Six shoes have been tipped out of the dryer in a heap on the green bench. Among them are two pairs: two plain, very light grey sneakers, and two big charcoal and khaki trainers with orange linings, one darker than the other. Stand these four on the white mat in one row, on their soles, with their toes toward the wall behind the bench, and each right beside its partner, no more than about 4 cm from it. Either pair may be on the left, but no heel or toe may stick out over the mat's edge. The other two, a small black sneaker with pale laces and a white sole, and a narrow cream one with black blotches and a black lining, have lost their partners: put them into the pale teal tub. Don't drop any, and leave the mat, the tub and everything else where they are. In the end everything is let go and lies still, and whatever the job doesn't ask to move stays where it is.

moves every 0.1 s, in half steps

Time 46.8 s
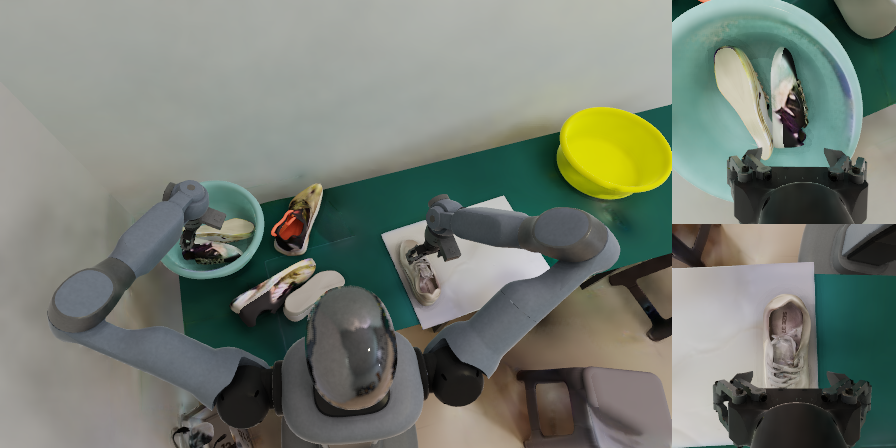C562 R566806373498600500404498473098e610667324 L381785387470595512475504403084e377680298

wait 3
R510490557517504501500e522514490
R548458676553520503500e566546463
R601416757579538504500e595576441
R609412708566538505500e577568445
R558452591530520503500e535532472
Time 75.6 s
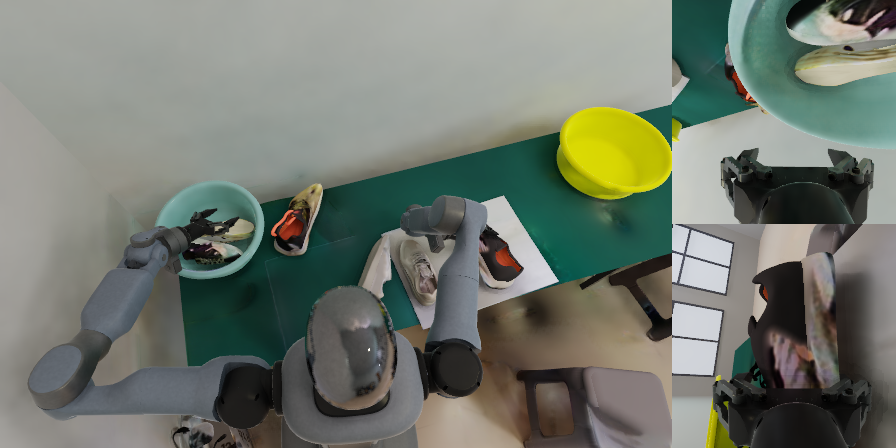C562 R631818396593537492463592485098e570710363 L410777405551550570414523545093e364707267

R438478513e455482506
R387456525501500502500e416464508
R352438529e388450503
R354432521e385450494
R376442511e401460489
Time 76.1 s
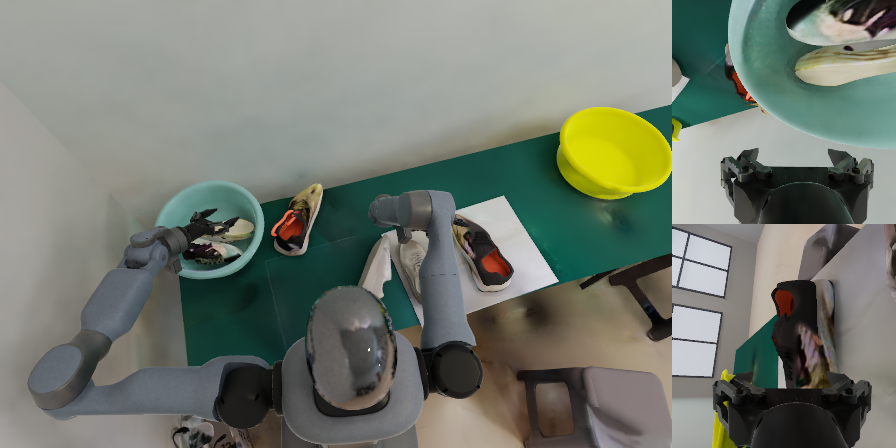C562 R601807399592538492461591486098e550702363 L410777405551550570414523545093e364707267

R422460502e436474489
R470480501e474490495
R495496499e490498499
Re490502499
Re490502499
Re490502499
Re490502499
Re490502499
Re490502499
Re490502499
R517492493500506500500e509494499
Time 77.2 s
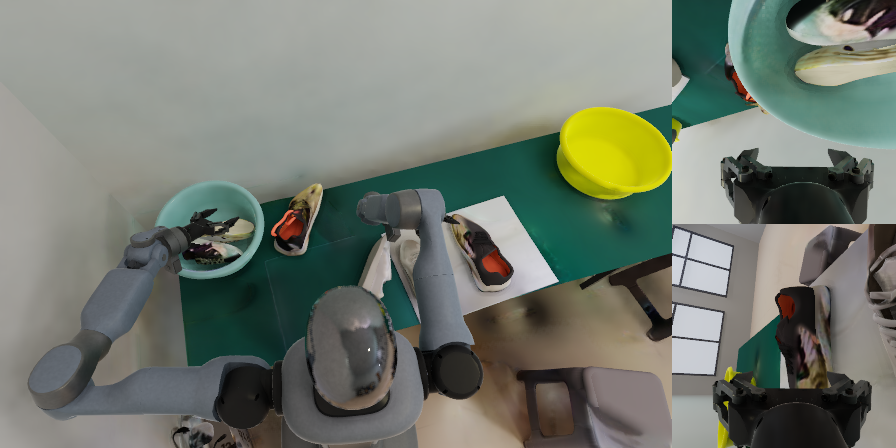C562 R594803399592537492462591486098e546697362 L410777405551550570414523545093e364707267

R561470466504522502500e535468496
R617440426510546506500e569430487
R648424380516568511500e599402471
R639428339519584521500e622386451
R605446305522594529500e637382428
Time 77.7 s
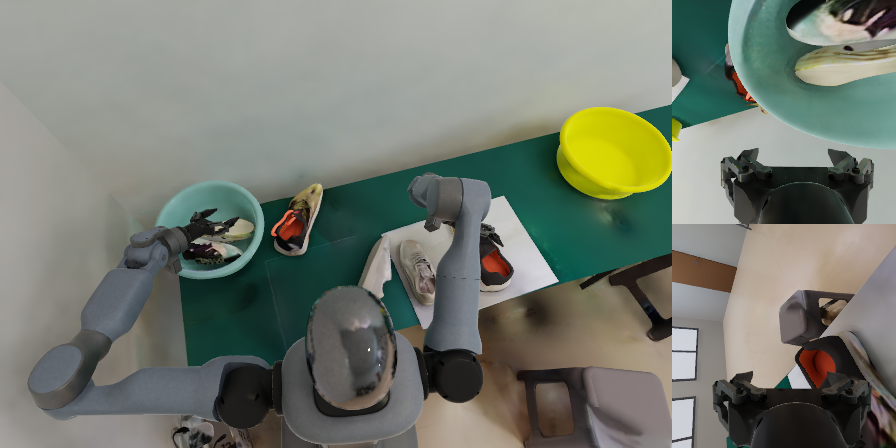C562 R622790370570552451451585521098e566678354 L410777405551550570414523545093e364707267

R555472298526598536500e641394408
R495502310527596542500e637412393
R448518345524588544500e623436390
R423522385520576542500e604460401
R425518428517558532500e578478419
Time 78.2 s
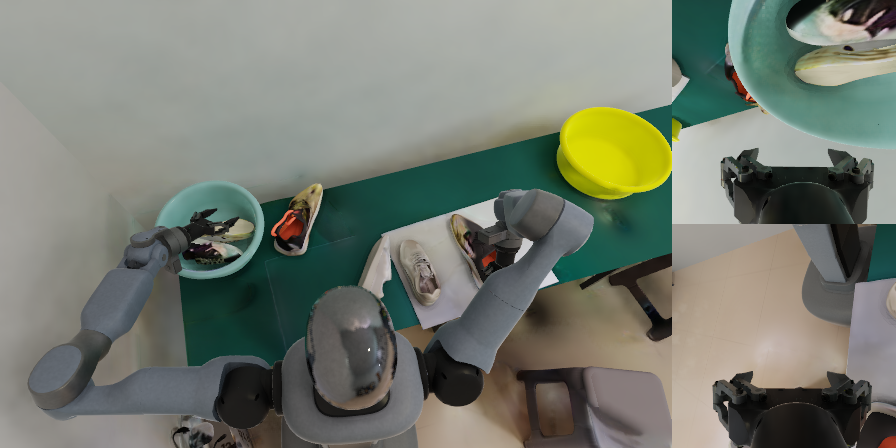C562 R614792332498578437463558573098e596661331 L410777405551550570414523545093e364707267

R449512461509534520500e547490449
R479504484503514510500e518498480
R495502496
hold
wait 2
R487508494503508505500e509502492
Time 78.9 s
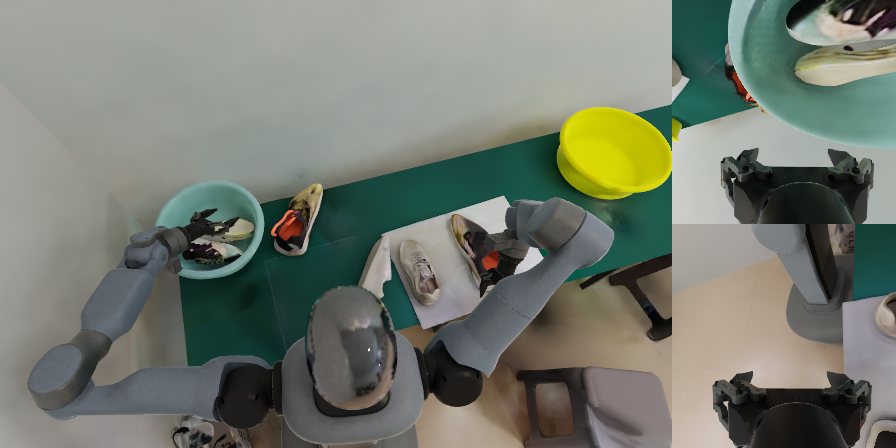C562 R609793329485579441467553579098e603660324 L410777405551550570414523545093e364707267

R444528480508534518500e539508468
R388546471515566537500e577522438
R344550481516592551500e602542414
R320538509511608558500e610566400
R318520538506612561500e607586397
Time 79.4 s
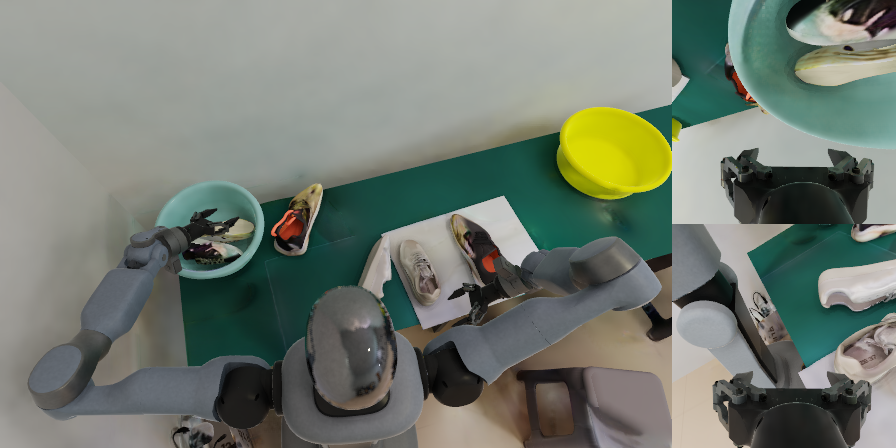C562 R575803330426566487517537591098e622670307 L410777405551550570414523545093e364707267

R336506553495608559500e593600406
R366496552485592553500e571602423
R401494540482568541500e549588445
R441496521486538524500e526556469
R474498506494514510500e509524488
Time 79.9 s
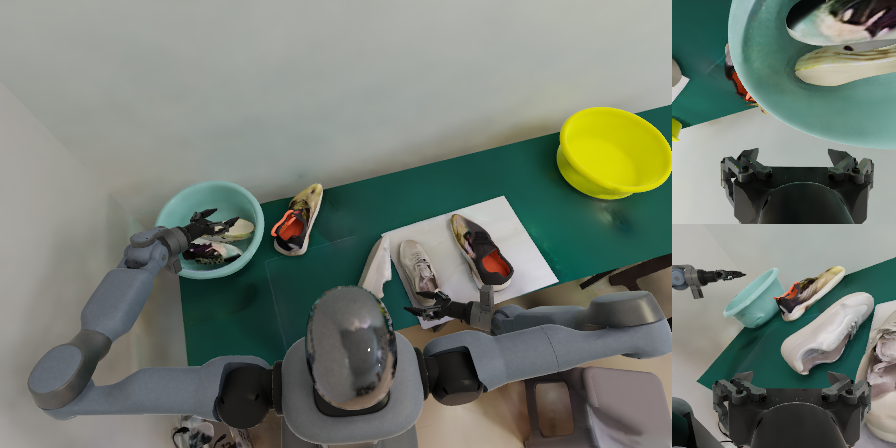C562 R549803341414539534551557564098e637689292 L410777405551550570414523545093e364707267

R496500500
hold
hold
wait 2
R490508503500500500490
R482514508501500502490
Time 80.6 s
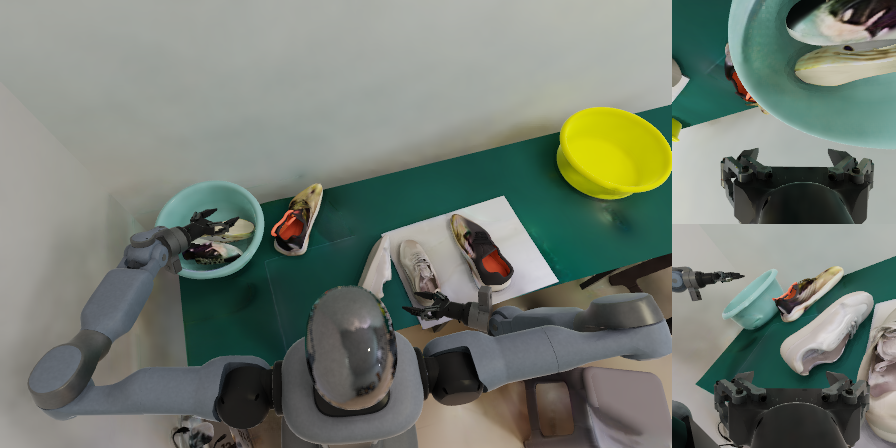C562 R548804341414538534551558563093e638692291 L410777405551550570414523545093e364707267

R476516510502502503493
R481516511
R480516509498500501486
R480516509501500502486
R478516510501502502490
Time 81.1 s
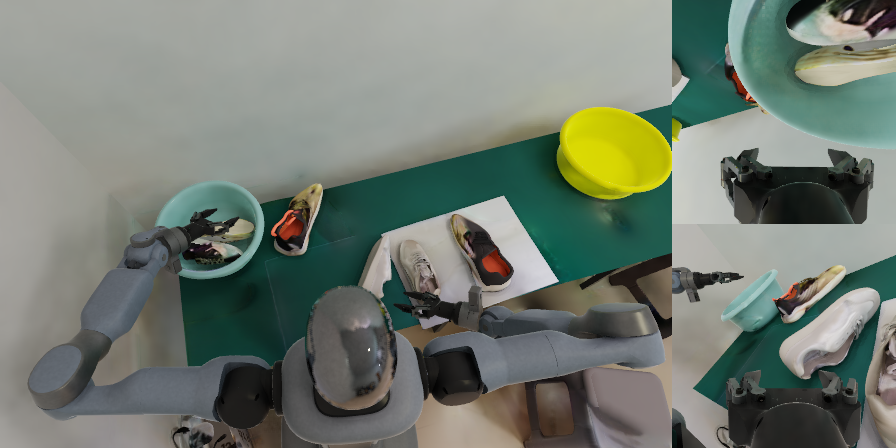C562 R542808343414537536551558563077e640701289 L410777405551550570414523545093e364707267

R478518510
R479516512
R487510510501500502500
R486510511501502502490
R481514511501500502490
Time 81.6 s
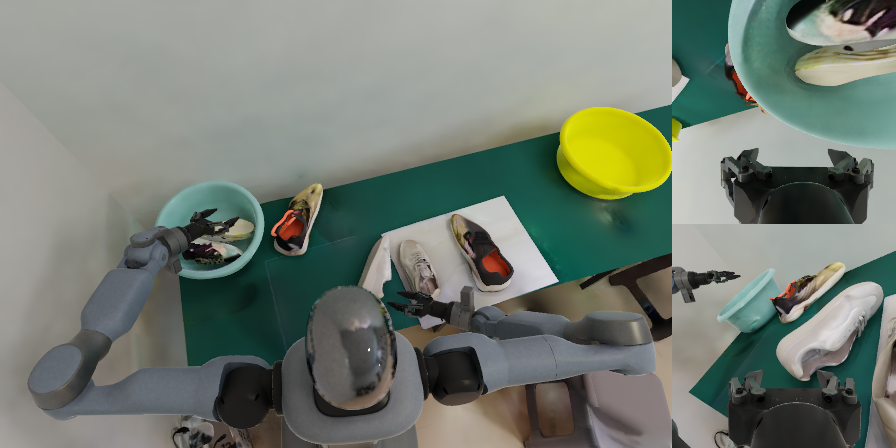C562 R537811345414536536551559562071e641709287 L410777405551550570414523545093e364707267

R477514512501500502493
R479514515
R481512511
R480510514
R479510515
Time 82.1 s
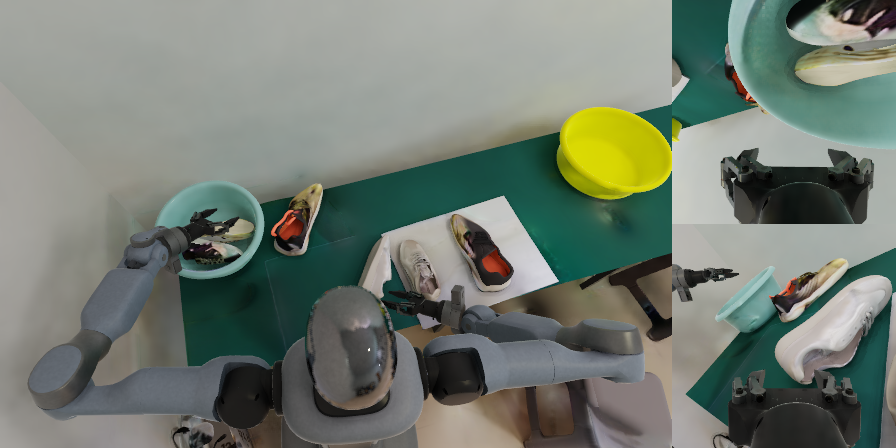C562 R532815348414535536551559562067e642718284 L410777405551550570414523545093e364707267

R478508513
R481508511
R486506511
R487504510
R487506510
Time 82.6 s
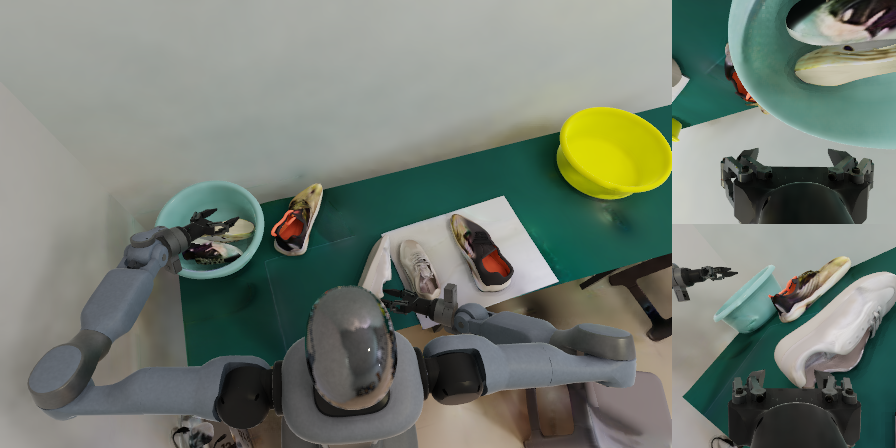C562 R527816349414535536551559563067e641725283 L410777405551550570414523545093e364707267

R487506510
R489504509
R489504509
R491504508
R493504509
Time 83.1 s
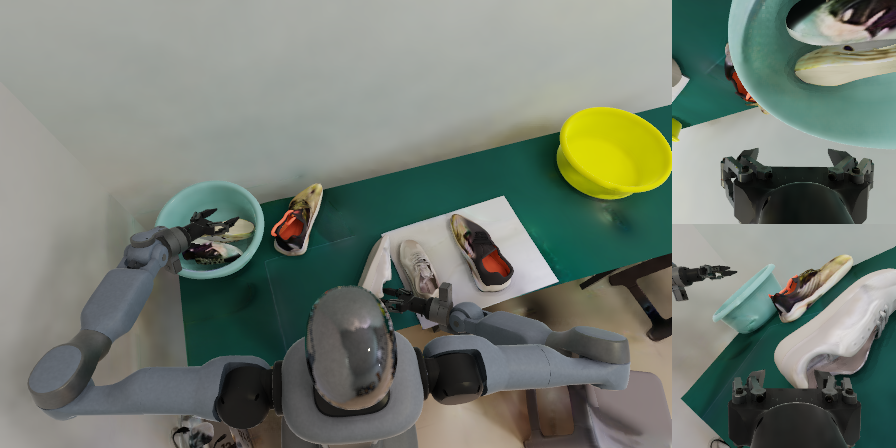C562 R524818351414535536550559563067e641729282 L410777405551550570414523545093e364707267

R493504509
R492504507
R492502507
R494502506
R499502505503502501460
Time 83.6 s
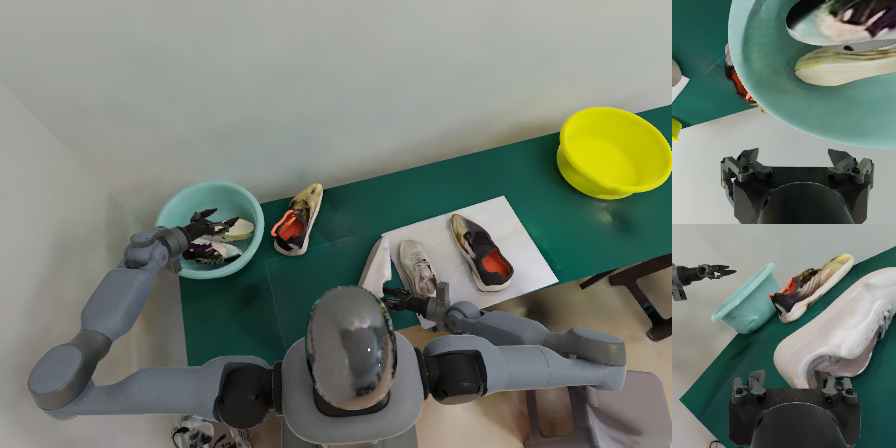C562 R523818352414535537551559563062e640732282 L410777405551550570414523545093e364707267

R500502504501502502460
R501502502500500500460
R500500500500500500463
R500500500500500500474
R503502501500500500481
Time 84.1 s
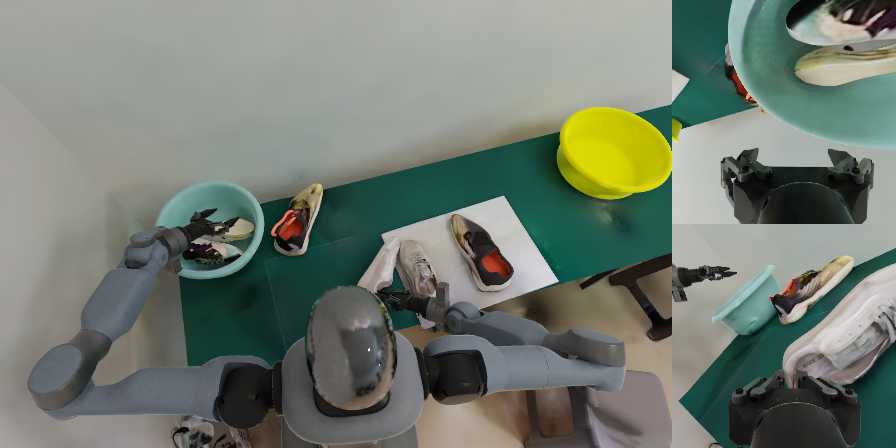C562 R523818352414534537550559563014e640732282 L410777405551550570414523545093e364707267

R501502502500500500486
R501502502500500500488
R501500502500500500489
R501500502500500500489
R501490502
R501478502
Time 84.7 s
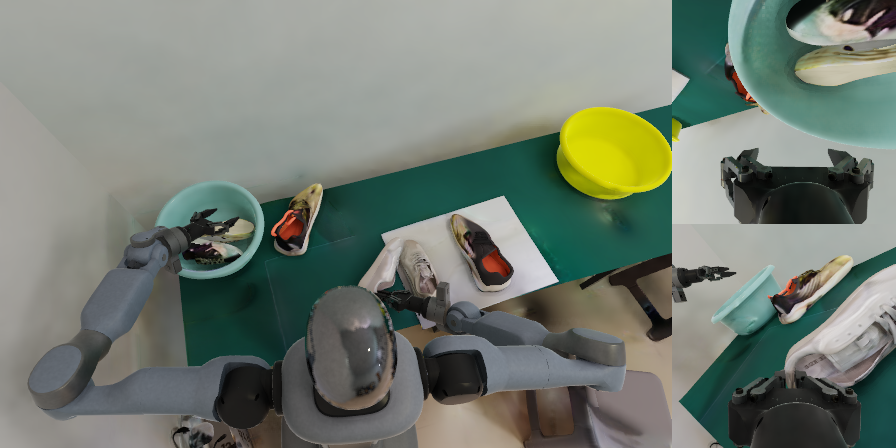C562 R523818352414535537551560562012e640732282 L410777405551550570414523545093e364707267

R500478500
R495484499
R495490499
R495492499
R495492499
R495490499
R495492499
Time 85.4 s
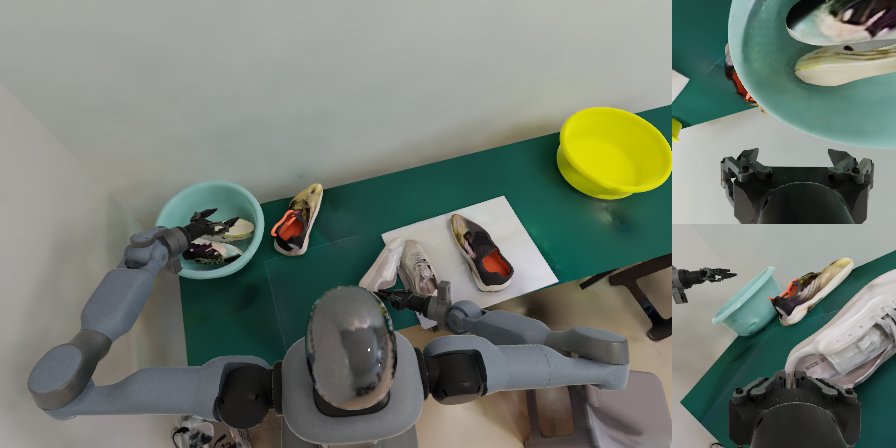C562 R523816352414535537551559562012e641729283 L410777405551550570414523545093e364707267

R497496499
hold
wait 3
R500484504e503486505
R498442513502496499490e506450515
R499392517502494499490e507404519
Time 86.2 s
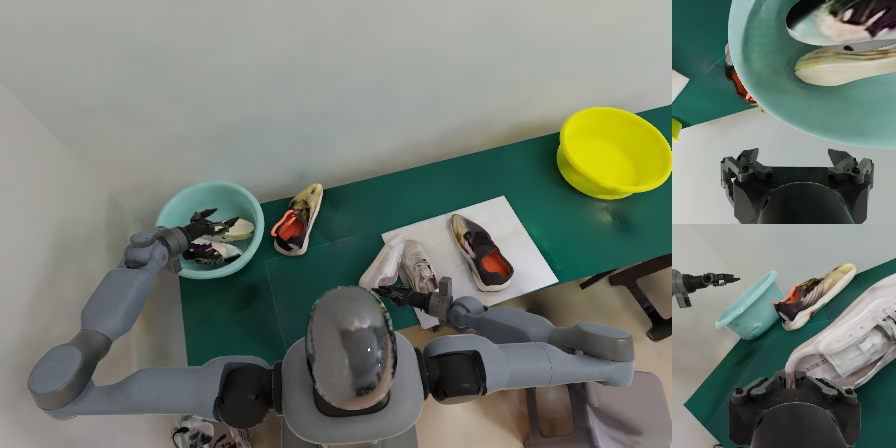C562 R523811353414535537550559563012e641725284 L410777405551550570414523545093e364707267

R496354514503492501490e502366511
R496338500503494501490e491348489
R495344487502498499490e479348464
R494364478499502498490e469364444
R493396476499504498490e470398441
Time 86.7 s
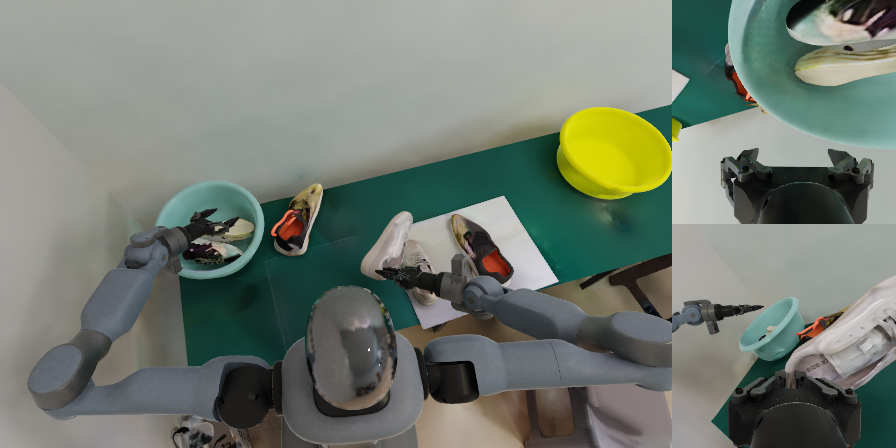C562 R523771354413535536550559564011e638688279 L410777405551550570414523545093e364707267

R493438481500504500490e478440455
R496476489e491478480
R501496497
hold
hold
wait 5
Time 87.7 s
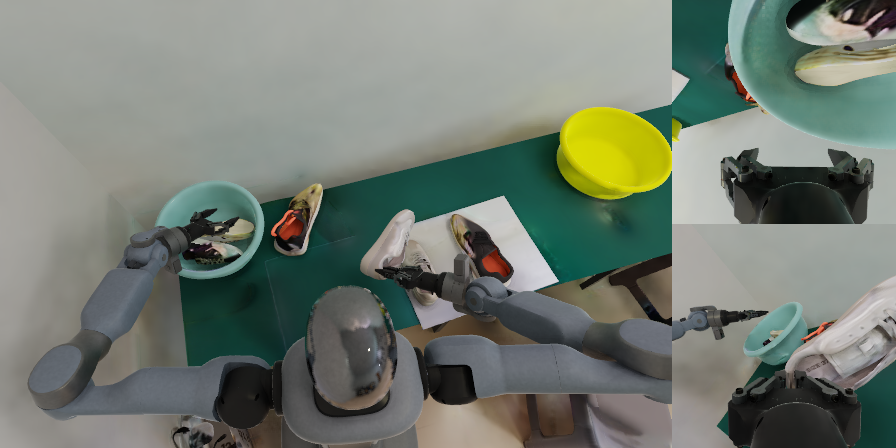C562 R523766352414534537551559563011e635681274 L410777405551550570414523545093e364707267

hold
R505508497500496496490e497492499
R523526488500488481490e489476504
R553552480504474463490e477452509
R590572475502464448490e466432520
R627584476497458432490e453418535
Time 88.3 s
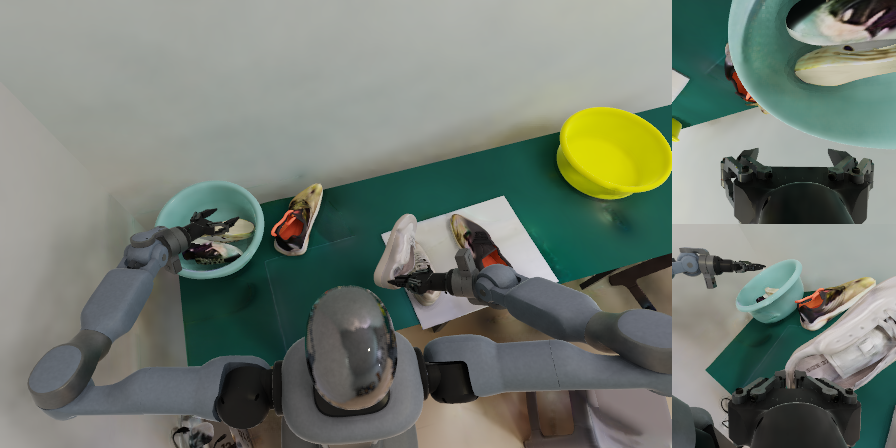C562 R536778346422560519551544574011e629671277 L410777405551550570414523545093e364707267

R658580481493452421490e441412549
R680560494488450417490e434416565
R688532515485454416490e427424578
R676502538487460419490e423438583
R646480555489464427490e426452583
